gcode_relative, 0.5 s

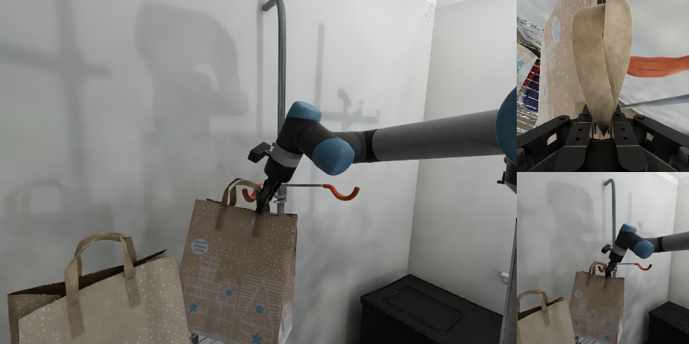R 617 39 356, 45 3 -89, 41 -89 17, 10. Camera 44 609 596, 71 -68 -17, -69 -72 1

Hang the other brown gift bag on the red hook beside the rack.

G91 G1 X9.7 Y-23.3 Z-9.0 A2.8 B1.3 C-0.3 S0.1
